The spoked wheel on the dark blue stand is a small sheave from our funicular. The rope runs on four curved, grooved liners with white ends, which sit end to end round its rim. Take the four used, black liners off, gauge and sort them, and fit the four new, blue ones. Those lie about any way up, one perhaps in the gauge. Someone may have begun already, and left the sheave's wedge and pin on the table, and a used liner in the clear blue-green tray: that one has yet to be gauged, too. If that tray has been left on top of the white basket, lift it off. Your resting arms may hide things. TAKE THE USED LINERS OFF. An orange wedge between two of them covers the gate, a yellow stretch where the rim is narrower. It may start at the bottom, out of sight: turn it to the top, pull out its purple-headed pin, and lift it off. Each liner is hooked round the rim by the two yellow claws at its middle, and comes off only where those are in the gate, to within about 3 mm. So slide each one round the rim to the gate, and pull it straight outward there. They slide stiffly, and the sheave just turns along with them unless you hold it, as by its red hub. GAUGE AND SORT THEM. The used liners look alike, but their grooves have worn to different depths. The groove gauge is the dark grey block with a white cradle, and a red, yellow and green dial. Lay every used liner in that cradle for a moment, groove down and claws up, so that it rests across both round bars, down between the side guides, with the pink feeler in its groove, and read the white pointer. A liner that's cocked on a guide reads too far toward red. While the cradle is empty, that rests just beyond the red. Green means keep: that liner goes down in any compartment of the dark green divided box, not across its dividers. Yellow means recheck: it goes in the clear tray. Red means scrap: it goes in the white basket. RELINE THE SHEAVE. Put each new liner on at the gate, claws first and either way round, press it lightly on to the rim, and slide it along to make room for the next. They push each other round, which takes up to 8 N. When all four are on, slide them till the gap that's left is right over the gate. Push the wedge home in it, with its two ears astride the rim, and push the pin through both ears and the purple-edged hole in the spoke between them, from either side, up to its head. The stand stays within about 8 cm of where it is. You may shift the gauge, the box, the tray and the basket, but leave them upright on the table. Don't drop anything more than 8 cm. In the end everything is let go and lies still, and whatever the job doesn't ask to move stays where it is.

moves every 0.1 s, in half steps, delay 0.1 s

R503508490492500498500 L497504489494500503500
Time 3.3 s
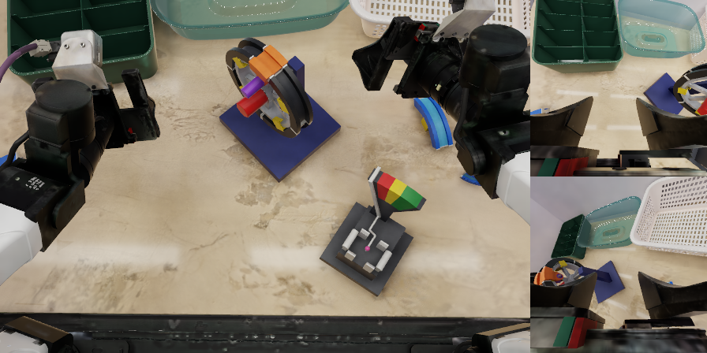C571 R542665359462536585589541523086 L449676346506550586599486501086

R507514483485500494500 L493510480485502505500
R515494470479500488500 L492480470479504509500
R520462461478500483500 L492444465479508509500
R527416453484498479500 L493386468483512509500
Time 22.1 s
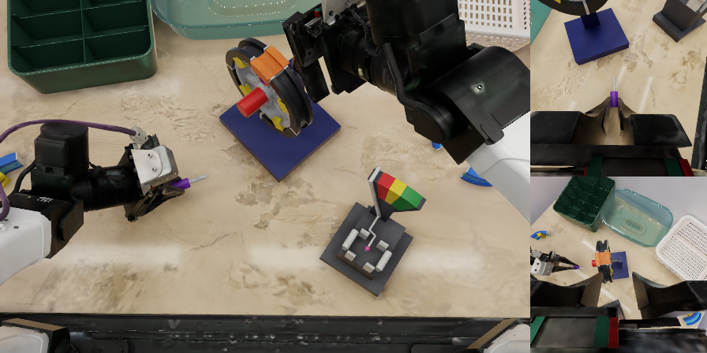C571 R516641345454556569582499557062 L469701322582548530532503405014

L504510486492504498490
L502504489
L501502491
L499504495
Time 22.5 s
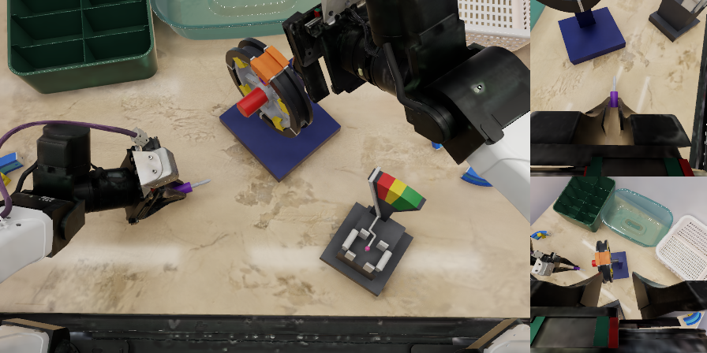C571 R516641345454556569582499557062 L469701321584548527530501405014

L498504496
hold
hold
hold
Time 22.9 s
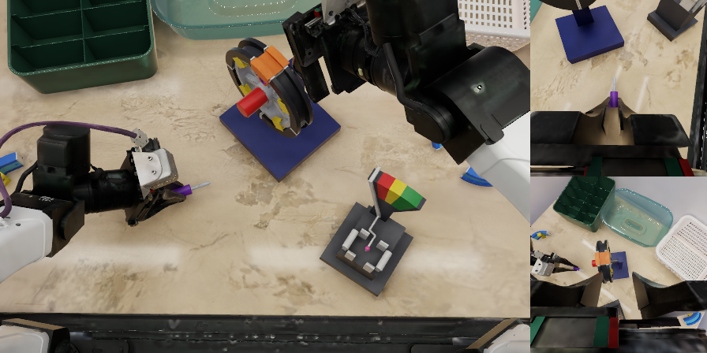C571 R516641345454556569582499557062 L469702320584548526530499405014

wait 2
L502498508504498500490
L503496515510498499490
L504508516510498499490
L504518516510498499490
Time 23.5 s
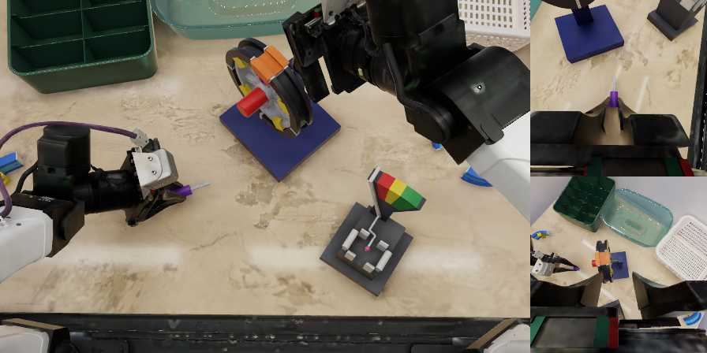C571 R516641345454556569582499557062 L469702320584548526530500405014

L504520514508498498490
L503514511507498500490
L505506512507498500490
L503502511507498500490
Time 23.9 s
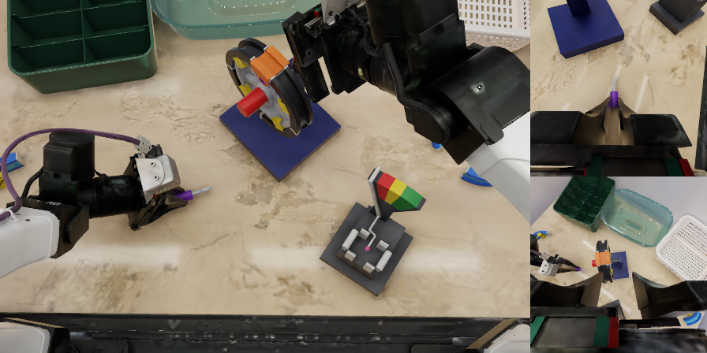C571 R516641345454556569582499557062 L469707320584548526530499405014

L502508508
L502508504502498501490
L501506505
L501504505
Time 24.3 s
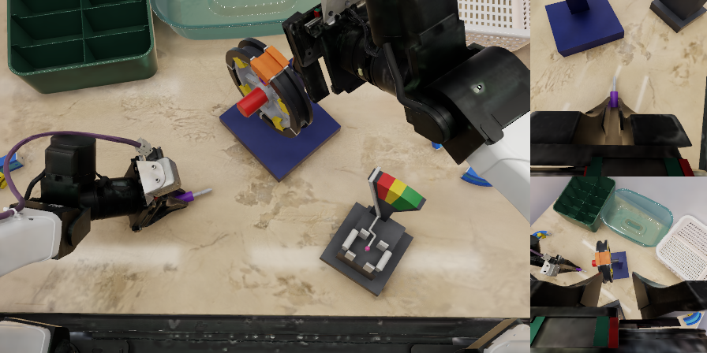C571 R516641345454556569582499557062 L469708320584548526530499405014

L501504505
L501504505
L501502503
L501502503
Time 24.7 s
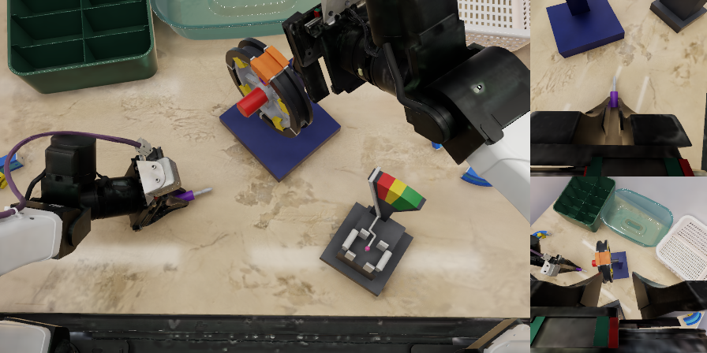C571 R516641345454556569582499557062 L469708320584547526530500405014

L501504503
L501504503
L500504504
L498504503
L498504503
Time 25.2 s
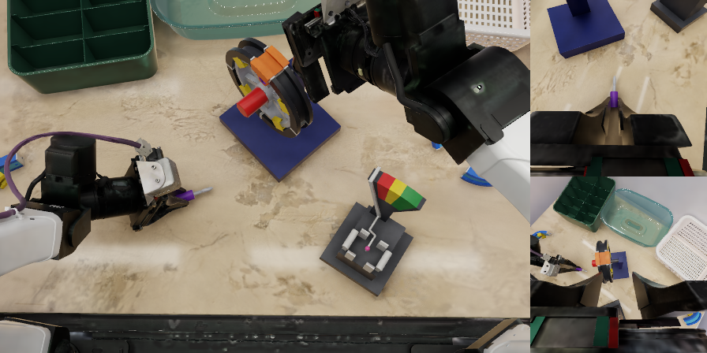C571 R516641345454556569582499557062 L469708320584547527530500405014

L499504502
L499502502
L497504501
hold
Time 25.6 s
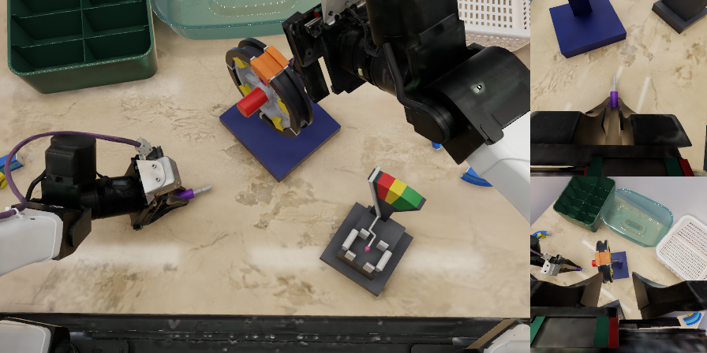C571 R516641345454556569582499557062 L469708321584547528531500405014

hold
R489492507504498505500 L498502499499500502524
R475484515509496508500 L500500500500500500524
R446486522514490512500 L499502497497500501523
R420490526517484514500 L500506488494502499500
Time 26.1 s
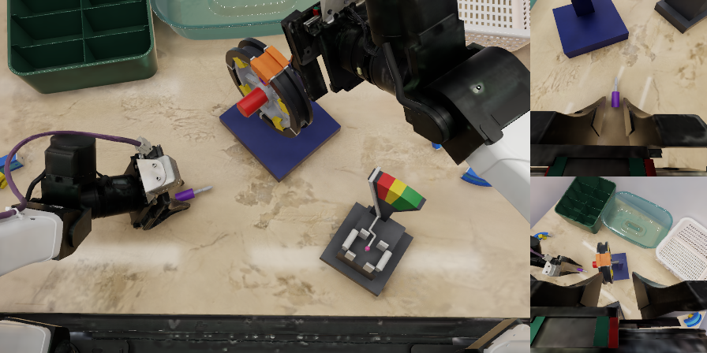C571 R515640346452554570582499557062 L469708322583547529532502405037

R422496522514484512500 L501506487494504499500
R433508517509486508500 L495504472486504501500
R446516510506488506500 L490504457478506501500
R464510507505492503500 L484484460480506502500
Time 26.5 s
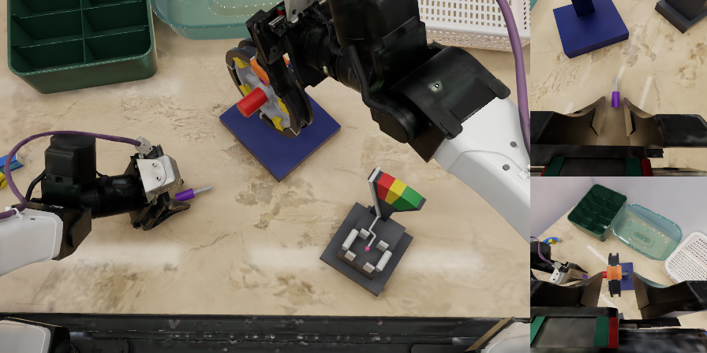C571 R504641348445548568578499563062 L469708321583548529532501405038

R476508505503494502500 L483468469486504501500
R491506504 L485456482491504499500
R496506502 L489450496499504497500
R496508502 L494446510507504495500
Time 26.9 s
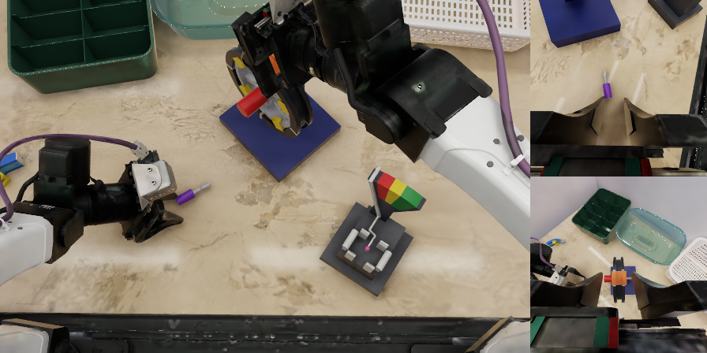C571 R500641348443547568576500565062 L466707316581553524532494405038

R499508502 L498450515511504493500
R499510502 L499452518511504493500
R500512500 L501450522514504492500
R500510500 L502448524517504491500
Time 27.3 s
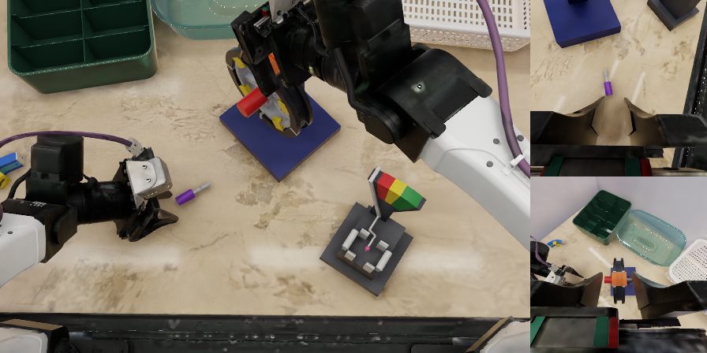C571 R500641349442546568576500565062 L465705315581554524533494406038

R502508501 L504446525517504491500
L502448524517504491500
L503452523514506492500
L505458519514506492500
